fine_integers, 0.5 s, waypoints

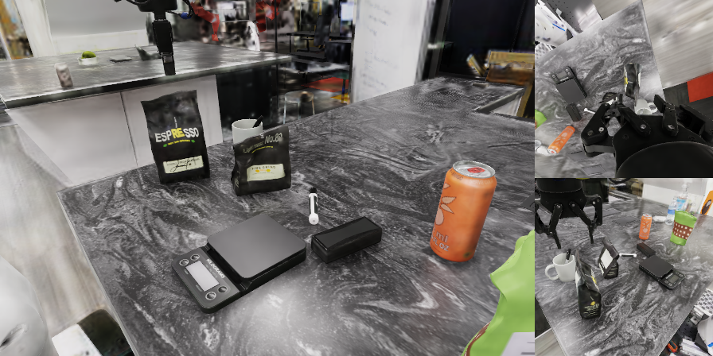R 459 299 259, 0 -4 -100, 54 84 -3, 71. Camera 36 -367 388, 65 60 -47, 66 -75 -3
45921,29875,25856,8885,30055,-583,7077

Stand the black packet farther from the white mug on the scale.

45408,30418,19396,8577,30422,-767,7158
